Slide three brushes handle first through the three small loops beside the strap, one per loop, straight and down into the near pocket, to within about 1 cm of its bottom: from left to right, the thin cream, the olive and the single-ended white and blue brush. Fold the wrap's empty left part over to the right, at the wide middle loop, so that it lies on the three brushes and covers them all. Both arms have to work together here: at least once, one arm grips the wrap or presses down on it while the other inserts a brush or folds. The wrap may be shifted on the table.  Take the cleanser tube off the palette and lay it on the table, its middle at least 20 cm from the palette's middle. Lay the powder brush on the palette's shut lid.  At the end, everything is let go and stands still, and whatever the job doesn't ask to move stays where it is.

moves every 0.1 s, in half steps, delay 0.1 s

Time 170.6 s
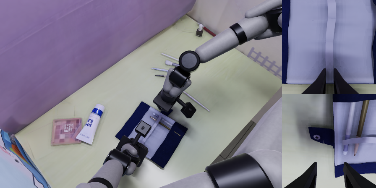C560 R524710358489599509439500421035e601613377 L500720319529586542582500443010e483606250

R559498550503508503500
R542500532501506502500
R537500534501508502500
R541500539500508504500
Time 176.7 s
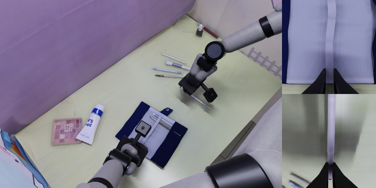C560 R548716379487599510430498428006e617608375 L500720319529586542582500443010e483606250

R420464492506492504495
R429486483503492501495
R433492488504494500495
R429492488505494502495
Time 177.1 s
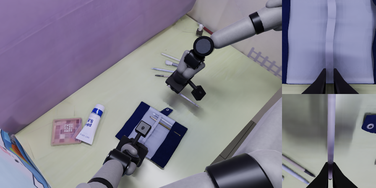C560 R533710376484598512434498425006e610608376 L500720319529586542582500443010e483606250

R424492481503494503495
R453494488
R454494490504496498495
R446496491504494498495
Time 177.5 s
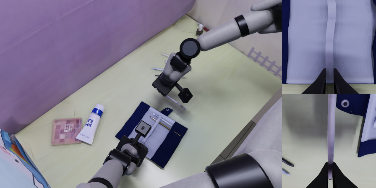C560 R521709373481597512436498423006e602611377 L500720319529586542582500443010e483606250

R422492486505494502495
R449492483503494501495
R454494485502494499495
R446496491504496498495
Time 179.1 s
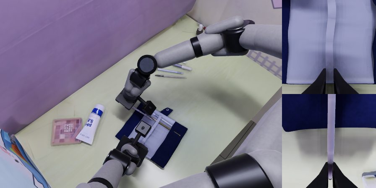C560 R486718365479597515443500418006e572628370 L500720319529586542582500443010e483606250

R495510498
R494506501
R497504499
R501504497
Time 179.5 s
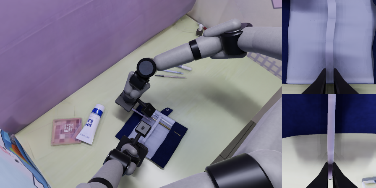C560 R486720364479597515443500418006e572629369 L500720319529586542582500443010e483606250

R503502497
R505504496
R505502498
R505502502
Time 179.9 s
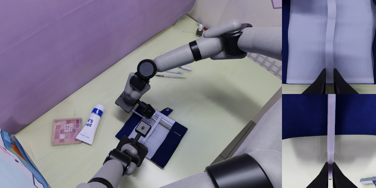C560 R486721363478597514443499418006e572630369 L500720319529586542582500443010e483606250

hold
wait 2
R503500501
R506502499
R510502498
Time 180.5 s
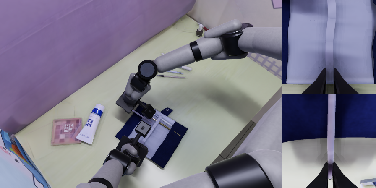C560 R486721363478596514443499418006e572630369 L500720319529586542582500443010e483606250

R510500498
R509498496
R509498496
R511498495
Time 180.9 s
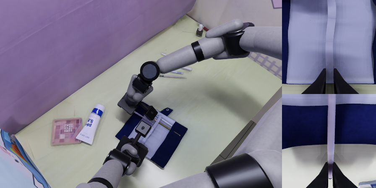C560 R488721361477596514444499417006e574630370 L500720319529586542582500443010e483606250

R512500497
R512500497
R512498497
R511498495
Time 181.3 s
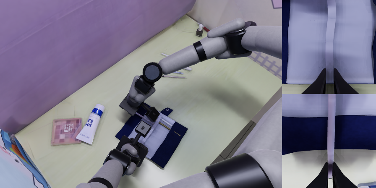C560 R490721360477596514444498417006e575630370 L500720319529586542582500443010e483606250

R511498495
R508498499
R505498502
R502498505
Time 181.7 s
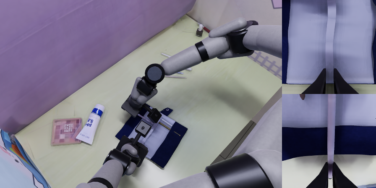C560 R491721359477596514444498417006e577629371 L500720319529586542582500443010e483606250

R502498504
hold
hold
hold
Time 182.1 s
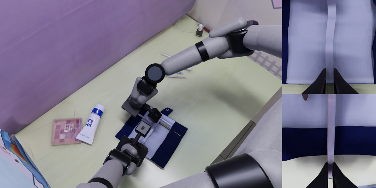C560 R491721359478596514443499418006e577629371 L500720319529586542582500443010e483606250

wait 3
R505500496
R511500491
R529502481
R542502475
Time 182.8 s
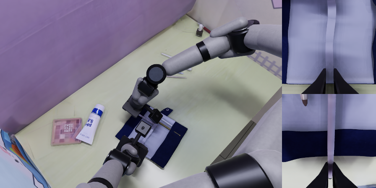C560 R493721358477596515443499418006e578629371 L500720319529586542582500443010e483606250

R549504472
R547502473
R543502474
R540502476
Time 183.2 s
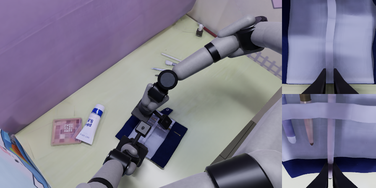C560 R502721351478596514443499418006e584628373 L500720319529586542582500443010e483606250

R530502484
R523502488
R518502490
R518504490
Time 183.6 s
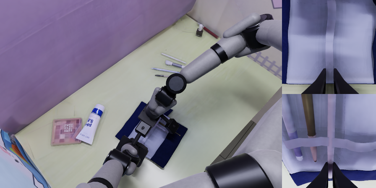C560 R507721348478596514443499418006e588627374 L500720319529586542582500443010e483606250

R514502492
R513502494
R510502493
R508504494
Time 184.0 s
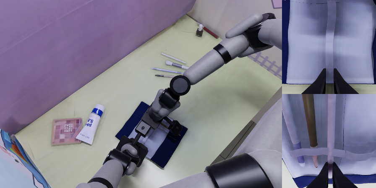C560 R510721346478596515443499418006e590627374 L500720319529586542582500443010e483606250

R508504494
R511504491
R511504491
R505504496
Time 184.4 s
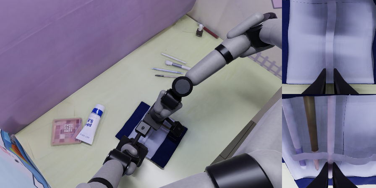C560 R511721345478596515443499418006e591627375 L500720319529586542582500443010e483606250

hold
hold
hold
R500502500500500500514
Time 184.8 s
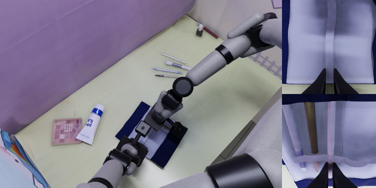C560 R512721345478596515443499418006e591627375 L500720319529586542582500443010e483606250

R498502501500500500509
R498500501500500500507
hold
hold
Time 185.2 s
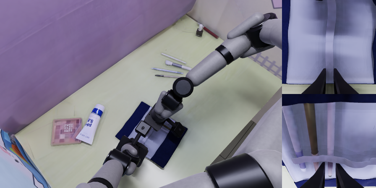C560 R512722345478596515443499418014e591627375 L500720319529586542582500443010e483606250

hold
R504472505
R507442510497502499500
R506432515
R516438532499502498500
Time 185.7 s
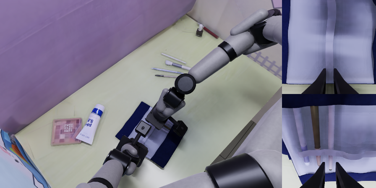C560 R513716345479597513443499418014e593623375 L500720319529586542582500443010e483606250

R536446537498502496500
R542450541498504496500
R544462546498504496500 L503486501490502507490
R547474547 L504472505481502513490
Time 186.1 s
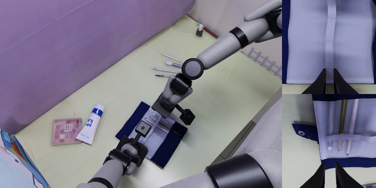C560 R521707352483598513441501419014e601614377 L500720319528587540583499443010e483605251

R552480549495502498500 L504458514479502516490
R533486531 L501462526494502511490
R535486530497502499500 L497458534495504513490
R542484532496502500500 L496458530489502516490
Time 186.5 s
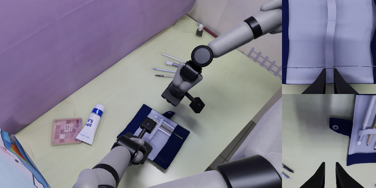C560 R530704360485598513439501420014e609607376 L502717316522594526582497443010e484600254

R556480548497504497500 L502448539486502517490
R537486534 L501458541495502513490
R533486531 L502462540495502513490
R543486533496500500500 L505462537489502516490
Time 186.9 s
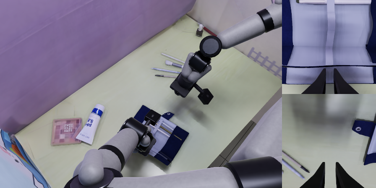C560 R538701367486598511438501422014e616601374 L503712318514598515582497443010e485597260

R559484550497502497500 L511456545486504517490
R539488535 L509464546496504511490
R536488532497502499500 L506468539494502511490
R544484535496502500500 L503466531488500516490
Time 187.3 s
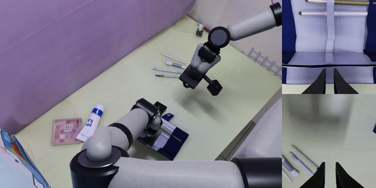C560 R547699374488599510437500422014e622597372 L506707322507600503582497442010e486595269

R557482549495504498500 L510458548486502517490
R539486540 L509466546494504511490
R535488530 L506476539493502514490
R540482537497500499500 L508478538488500516490
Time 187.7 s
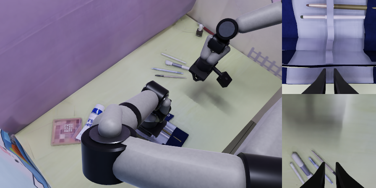C560 R557698381491599508436500423014e626594369 L507703325498600491582497442010e489595278

R554478548497504497500 L518472556488502516490
R533482540 L520478546495504509490
R532484534 L517484538491502510490
R540484537496500500500 L514484537487500515490
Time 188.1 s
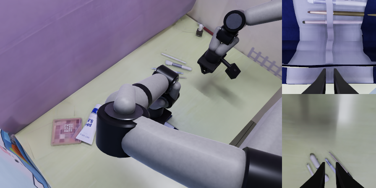C560 R566696388493600507435500424014e630591367 L509700330489597481582498442010e494596289

R554480548497504497500 L525482552485502515490
R534482537 L526484543492504508490e554486557
R533484529496502502500 L522492536492502508490e561482554
R541482539496500500500 L516494532486500513490
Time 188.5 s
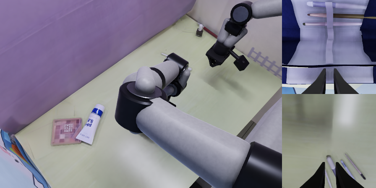C560 R575694395495600505434500425014e632590365 L512699334481593469582498443010e503599300

R556480552497504497500 L520492546486502517490
R538486531 L524494535492504508490
R534488527 L524504529490504507490e575496541
R540488532496500500500 L515506528484500514490e596502550
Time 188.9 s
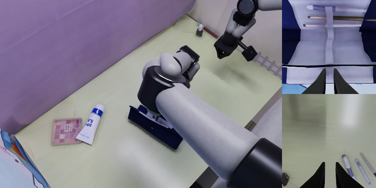C560 R583691403497600504433501426014e633589364 L514699338473587458582498443010e514600310

R553484547495504498500 L523502547486506517490
R536488528 L536498541493506505490
R535492524496502500540 L533510531491504504490
R542494532496502500540 L525514537487500510490
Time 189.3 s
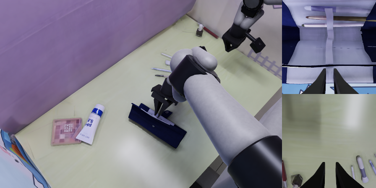C560 R592690410499600503432501427020e634589364 L516701342465579449582499443010e530604317

R556492548497504497540 L524508535494504507490
R533494525496502500540 L545506522500506496490
R506498504496502502532 L520500511
R490498493496500502517 L501496506
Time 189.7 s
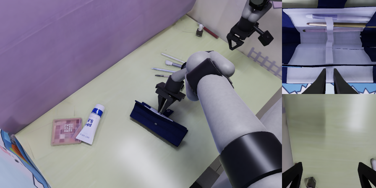C560 R601689417501600502430502428079e634590365 L520703346462575446581499442010e539609319

R489498496 L499496507
R492496497 L499496507
R495496498 L501498506
R497496499 L501498506
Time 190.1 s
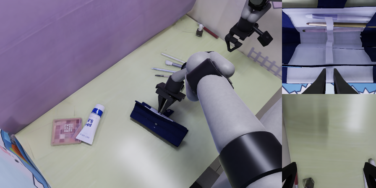C560 R600689417501600501430501428088e633590365 L520703346462575445582499442010e539610319

R496498500 L500498504
R496498500
hold
hold
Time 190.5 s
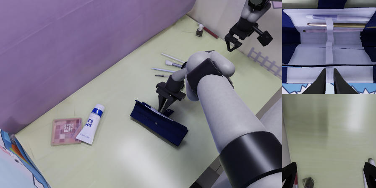C560 R600689417500600501430501428088e633590365 L520702346462575446582499442010e539610319

hold
hold
hold
L501502508502500499518
L504506514505500496518
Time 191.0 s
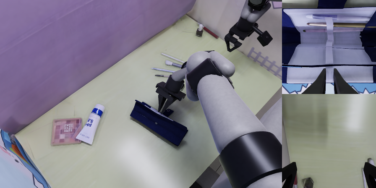C560 R600689417500600500431500428088e633590365 L520702347461575446581500442011e539610319

L508506508503498497516
L509508496
L507506497
L507504497
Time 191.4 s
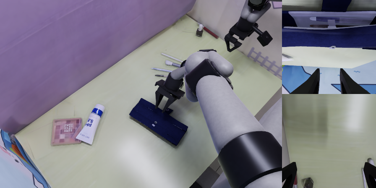C560 R600689417500600500431500428088e633590365 L519702348462576448582501442027e538610319

L499524487509500490500
L494546476519500483500
L479550472522496481500
L468546477522494486500
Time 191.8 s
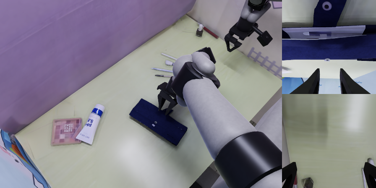C560 R600689417500600500431500428089e633590365 L521708348468584457580500440027e529610317

L496536495524496481500
L522526515524500476500
L532508532527500477500e470482482
L530500533526500480500e478478485
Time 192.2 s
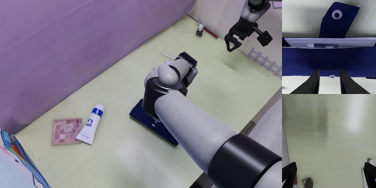C560 R600689417500600500431500428089e633590365 L521714349480594472581500442027e514612311

L513492525518500490500
L508466514517498488500
L513438514524500481500
L503450512519500487500
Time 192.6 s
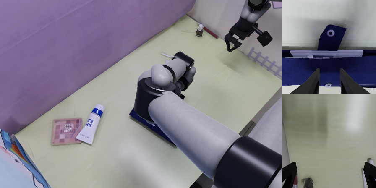C560 R600689417500600500431500428089e633590365 L525710353491599486581499442027e509608308

L486482502506498499500
L497502497
L505504498
L507504497
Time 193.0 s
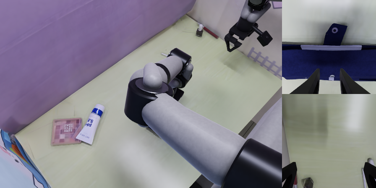C560 R600689417500600500431500428089e633590365 L524705354493599492582501442027e505603304

L507502497
L505502498
L504502500
L504502498
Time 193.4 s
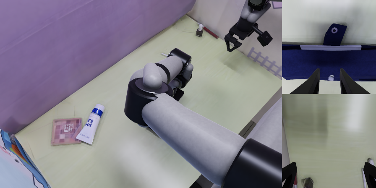C560 R600689417500600500431500428089e633590365 L524705354493599492582500442027e505603304

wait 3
L471500498507496495540
L441502495514494492540
L410502489515490494537
L426498491508490499517
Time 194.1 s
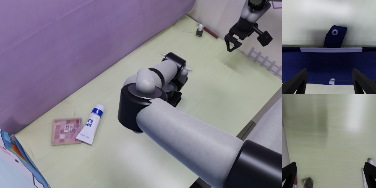C560 R600689417500600500431500428089e633590365 L520706354499600498582499443065e501602300

L442496493509492496507
L442498497514496492500
L418498492516492493500
L427498488510492498500
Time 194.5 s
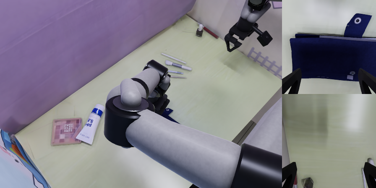C560 R600689417500600500431500428089e633590365 L509707353504600506585500447076e495600292

L437498491511492495500
L440496498515494494500
L418498492516490493500
L434498490509492496500
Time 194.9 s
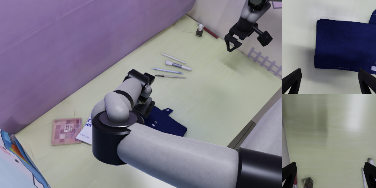C560 R600689417500600500431500428089e633590365 L497707352508598516587501451076e491599284

L436502489509492496500
L436502493514494492500
L421502489516492491500
L430502485507490497500
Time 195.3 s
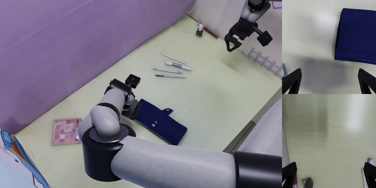C560 R600689417500600500431500428089e633590365 L485707352512596525589501454076e488600278

L439500490509492496500
L440500498514494492500
L425500494516492491500
L431502482509490496500
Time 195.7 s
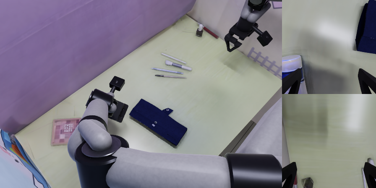C560 R600689417500600500431500428089e633590365 L474707351515593535591500458076e486602273

L451502487507494497500
L463500496508496494500
L459498496507496497500
L460500489505496498500
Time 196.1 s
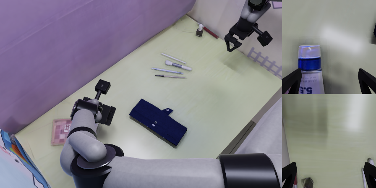C560 R600689417500600500431500428089e633590365 L465707350517590541593500462076e484604270

L467502490
L473502494504498498500
L477498497
L481498495504498498500
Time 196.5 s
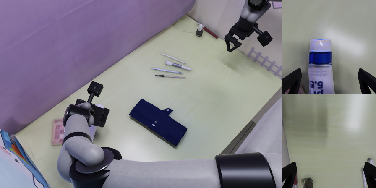C560 R600689417500600500431500428089e633590365 L460708349517588544593500464076e484606269

L477498493
L477500493502496499500
L480500494
L487498495
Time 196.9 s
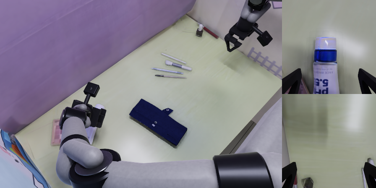C560 R600689417500600500431500428089e633590365 L457708349518587546594500465076e483606269

L492498497
L492498497
L492498497
L492498497
L494498496
L497500497
